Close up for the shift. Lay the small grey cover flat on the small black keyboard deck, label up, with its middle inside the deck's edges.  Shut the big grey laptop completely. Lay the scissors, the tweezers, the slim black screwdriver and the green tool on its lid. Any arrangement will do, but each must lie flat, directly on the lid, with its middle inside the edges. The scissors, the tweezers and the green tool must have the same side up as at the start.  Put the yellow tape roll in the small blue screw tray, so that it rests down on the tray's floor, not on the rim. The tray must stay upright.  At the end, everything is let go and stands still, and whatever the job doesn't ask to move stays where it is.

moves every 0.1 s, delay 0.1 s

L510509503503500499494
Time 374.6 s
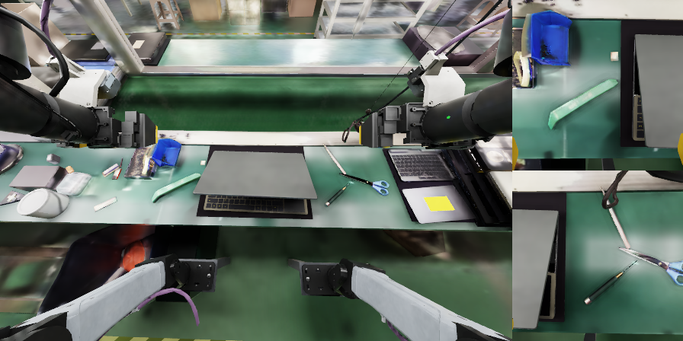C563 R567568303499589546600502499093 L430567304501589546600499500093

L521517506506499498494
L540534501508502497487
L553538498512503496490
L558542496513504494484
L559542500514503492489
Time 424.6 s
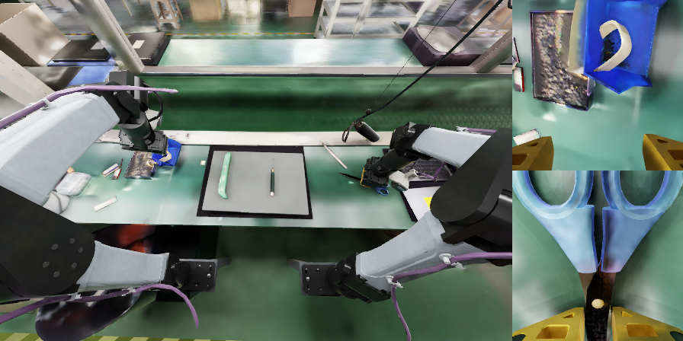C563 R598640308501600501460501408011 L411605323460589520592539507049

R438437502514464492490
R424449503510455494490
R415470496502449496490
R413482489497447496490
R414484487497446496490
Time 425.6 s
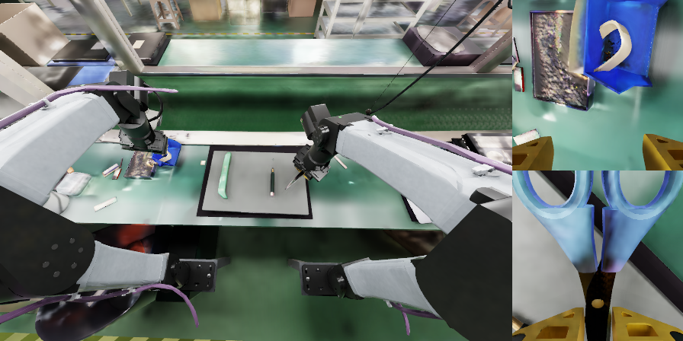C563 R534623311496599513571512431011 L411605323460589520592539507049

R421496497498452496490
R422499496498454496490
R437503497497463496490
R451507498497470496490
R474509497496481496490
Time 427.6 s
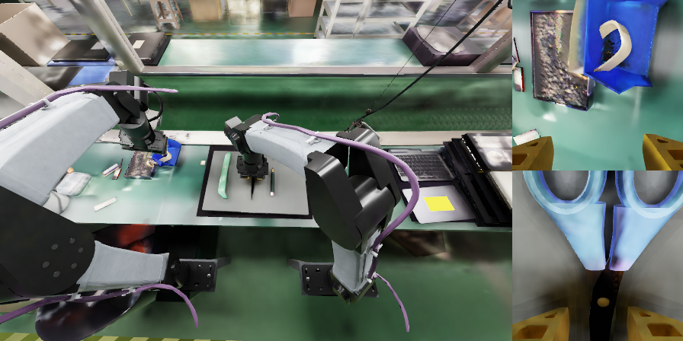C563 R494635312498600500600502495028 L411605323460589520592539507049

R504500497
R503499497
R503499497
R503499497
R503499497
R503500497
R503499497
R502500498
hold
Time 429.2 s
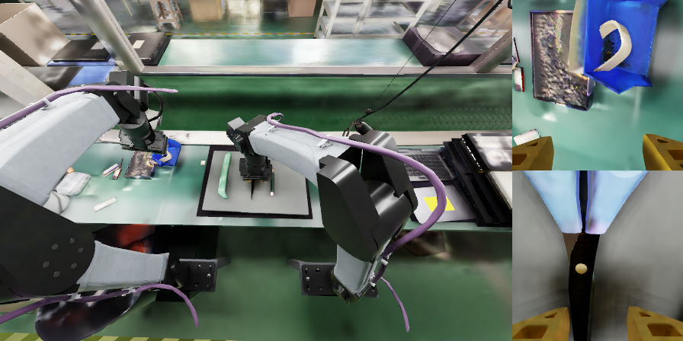C563 R498630308497600501600503499028 L411605323460589520592539507049

R545427530545476535500
R564445530553472527500
R566455535560470520500
R563467537565468508500
R564471538568469498500
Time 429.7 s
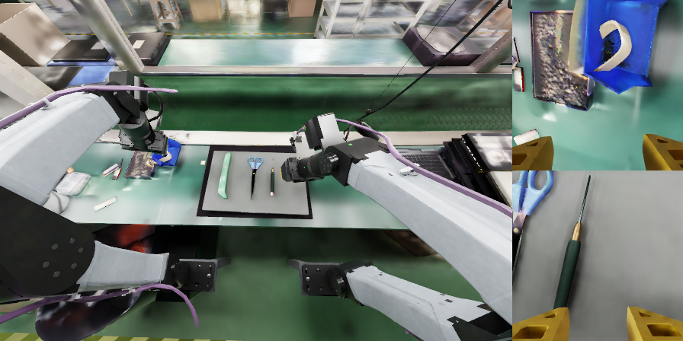C563 R528618307467588535594526521028 L411605323460589520592539507049

R566477537564474488500
R568479537559478482500
R568486536547485481500
R570495534536491483500
R565508531522497489500
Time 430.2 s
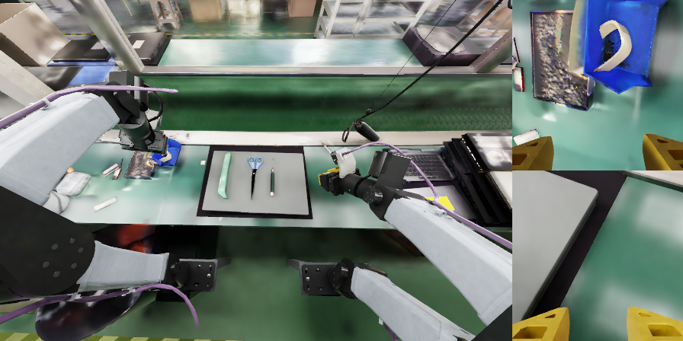C563 R559626311468568566591504540028 L411605323460589520592539507049

R562515528513501494500
R549508528510502497500
R544497532512502497500
R530484531514500495500
R519484523512499495500
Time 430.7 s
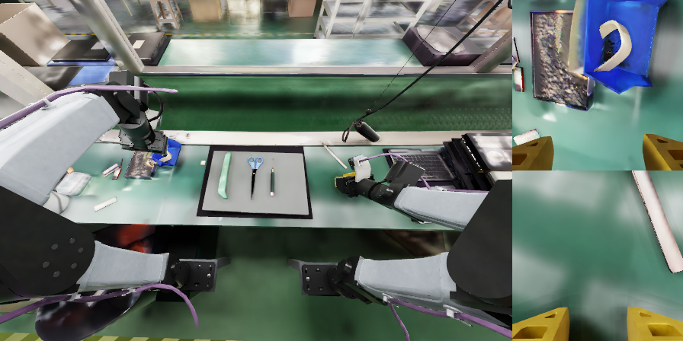C563 R577639313472569567594505534028 L411605323460589520592539507049

R512484517510498495500
R511484517510498495500
R511484517510498495500
R511484517510498496500
R511484516509498496500
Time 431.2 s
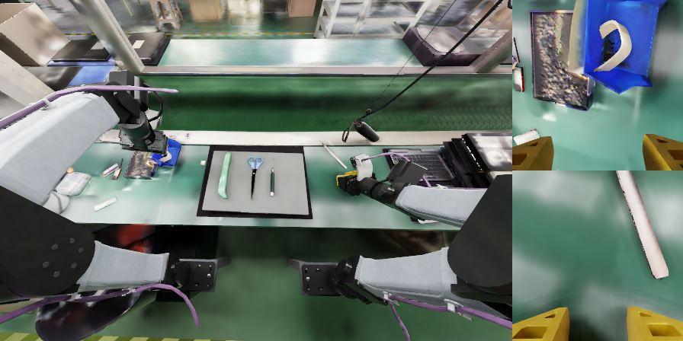C563 R579639315473568568594503534028 L411605323460589520592539507049

R509485514508498496500
R504487511507498497500
R501492506504499499500
R499496502
R499498501
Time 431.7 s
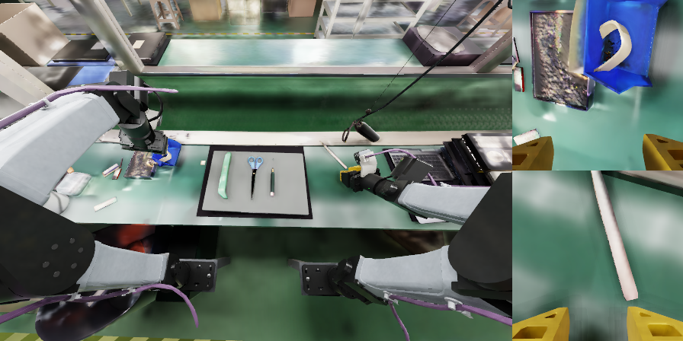C563 R582636319474564573594498535028 L411605323460589520592539507049

hold
hold
hold
R501497506503494502500
R502494513506488503500
R507498518507486504500
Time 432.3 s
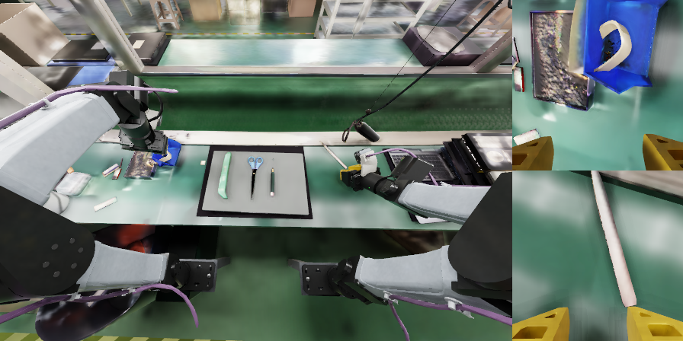C563 R582635321472561574593497537028 L411605323460589520592539507049

R508506516505486505500
R501511505501490506500
R495510498498493505500
R492507493497496504500
R493507493496498504500
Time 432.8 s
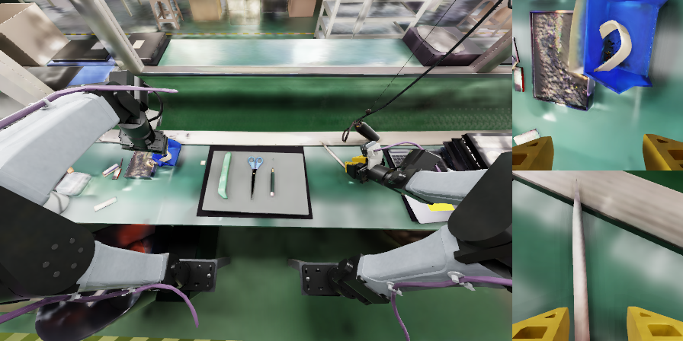C563 R586634327463554575588494548028 L411605323460589520592539507049

R495508494496499504500
R495508494496499504500
R496507495497499503500
R498506496497500502500
R499503498
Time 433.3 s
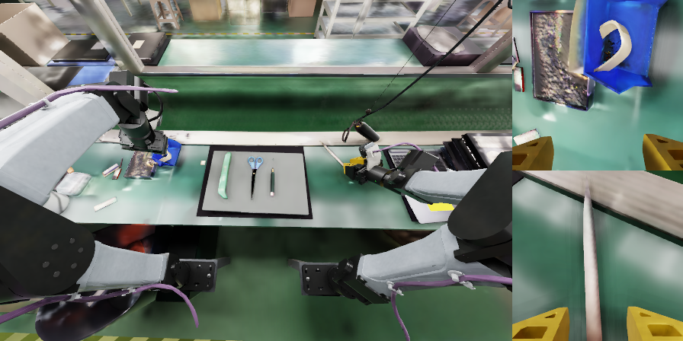C563 R585635326460555573587497550028 L411605323460589520592539507049

R500502499
hold
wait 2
R496504507500498500500
R492507515500496500500
R489510518499494500500
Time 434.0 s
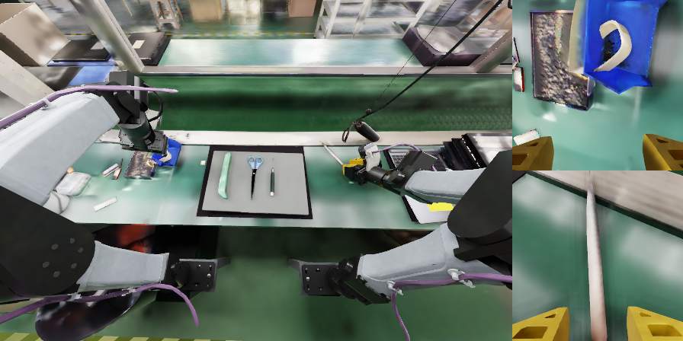C563 R585636326459556572587499550028 L411605323460589520592539507049

R487509519500494500500
R488508514499495500500
R491509509499497500500
R494507506
R494508504499498500500
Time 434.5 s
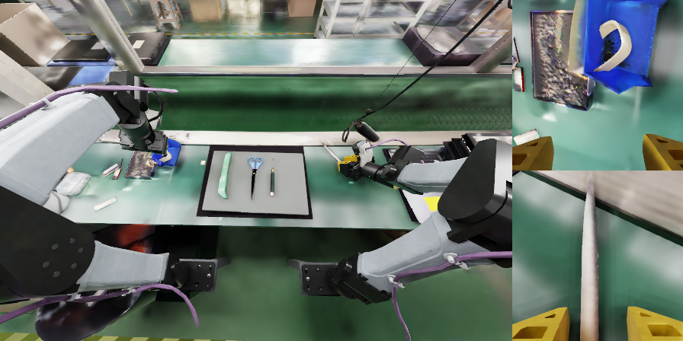C563 R582639331455556570584501554028 L411605323460589520592539507049

R494508502
R494508501
R493508500
R493508500
R493508500
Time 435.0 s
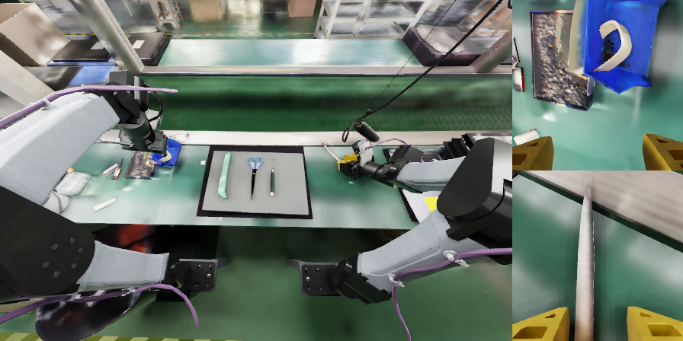C563 R583639332454555570584500555028 L411605323460589520592539507049

R494508499
R496508498497500500472
R499508497496501500472
R501508496496502499489
R502508496496502499492
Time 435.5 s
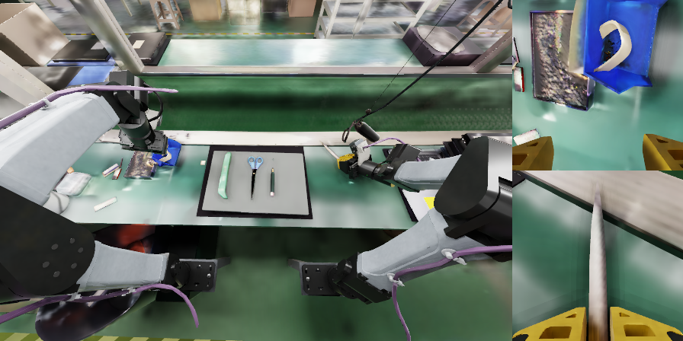C563 R581639333452554569582500557009 L411605323460589520592539507049

R501507496497502500492
R501506496497502500492
R501506497497501500492
R501506496497501500492
R501506497
R501506497497501500492
R501506497497501500492
R501506497497501500492
R501506497497501500492
R501506497497501500492
R501506496497502500492
R501506497497501500492
R501506497497501500492
R501506496497501500492
R501506497497501500492
R511495487496509498492
R521485477496517495492
R503466467495526491492
R484446463496533488492
R463439472502535489492
R451437487510533492492
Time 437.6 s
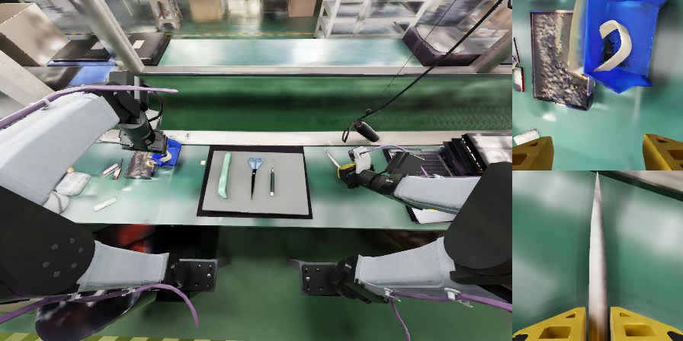C563 R576635320472566570592498539009 L411605323460589520592539507049

R449450491515533500492
R453458491519535507492
R452464492521532513492
R449465494524530518492
R453475497521525517492
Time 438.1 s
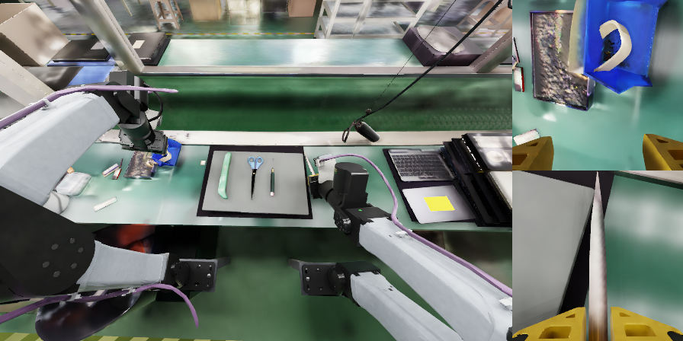C563 R546629309493566575598492516009 L411605323460589520592539507049

R456484499516520516492
R475492506511517511492
R487498510508514508492
R495492516508511507492
R497496512504507505492
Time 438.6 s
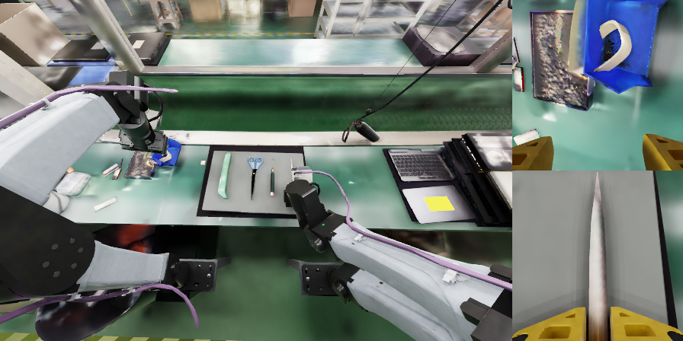C563 R532633304501562578600495503009 L411605323460589520592539507050

R497498507501503504492
R497501503500501503492
R496501501499500503492
R496501500499499503492
R496500499499499503492
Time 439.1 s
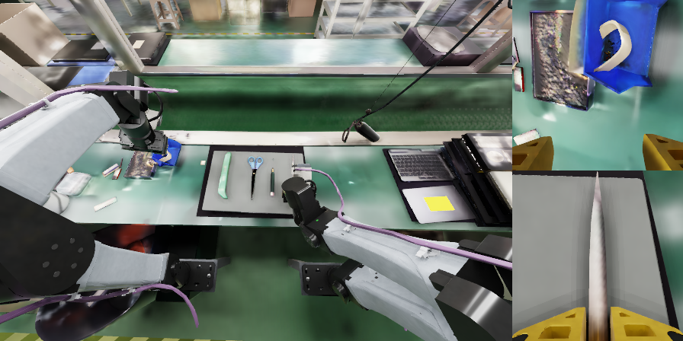C563 R532633308507559580600496495009 L411605323460589520592539507050

R496500499498499503492
R496500498498498503518
R496500499498498503518
R496500499498498503515
R496500499498498503500
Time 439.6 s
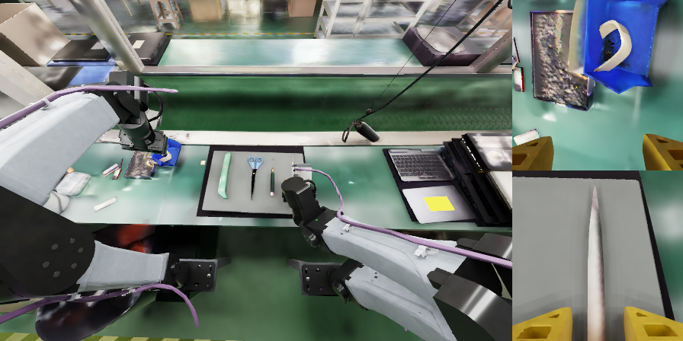C563 R532633308508559580600496494025 L411605323460589520592539507050

R496500499498498503500
R495500498499497503500
R496500498499498502500
R498500499
hold
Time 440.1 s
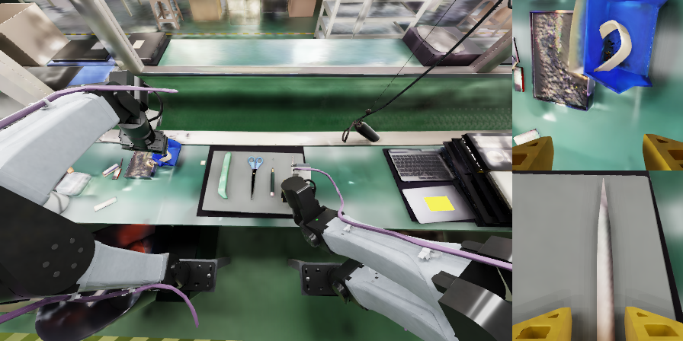C563 R531633308505560580600498496026 L411605323460589520592539507050

hold
hold
R501486499505500503500
R501472498510500506500
R512461494512503509512
R521452497515507511512
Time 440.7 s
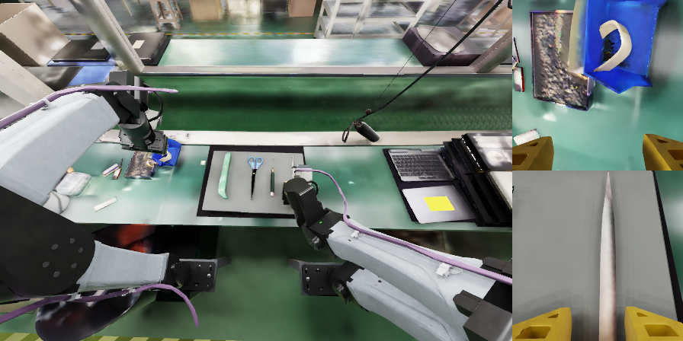C563 R531631305501561579600501499029 L411605323460589520592539507050

R547458496510518511539
R569471493503527509533
R584486489492534507537
R585493486484536507521
R582491488478538509511
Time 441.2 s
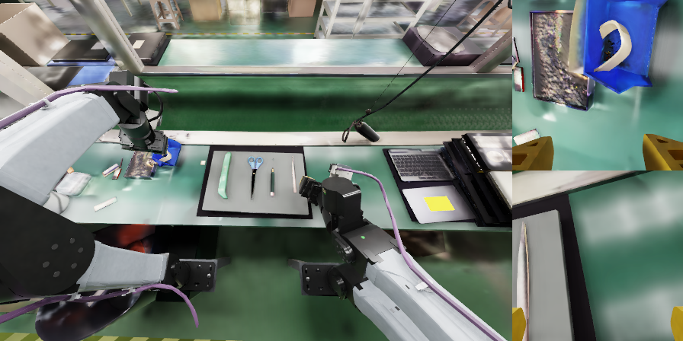C563 R554622300516562577595512470084 L411605323460589520592539507050

R579486491475539511500
R580490492472540514500
R581496490469541517500
R583499490473540518500
R584498492478538518500
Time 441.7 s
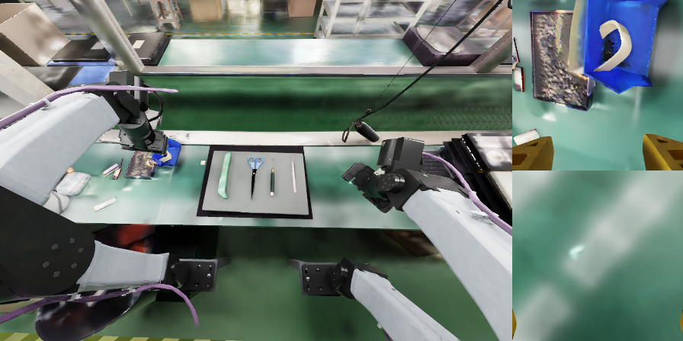C563 R588621296532590529561503421090 L411605323460589520592539507050

R587502493484535515500
R589507493488533513500
R585512490492527507500
R582515490495523503500
R566513491497517499500
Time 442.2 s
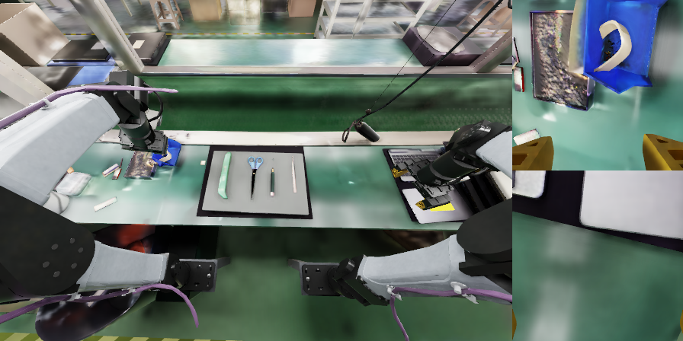C563 R623625293516599498520495402090 L411605323460589520592539507050

R555510494499513497500
R535505498500507495500
R523501501500504495500
R517500502500502494500
R516499503499501494500
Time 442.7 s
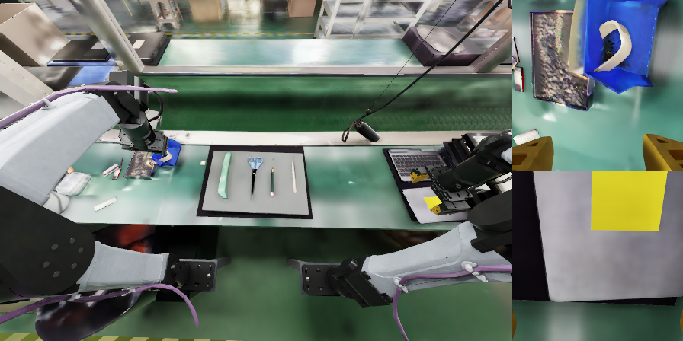C563 R635629290512599495507494400090 L411605323460589520592539507050

R517500503499501494500
R517499503499501494500
R515500502499501494500
R512500500499501495500
R511499499499501495500
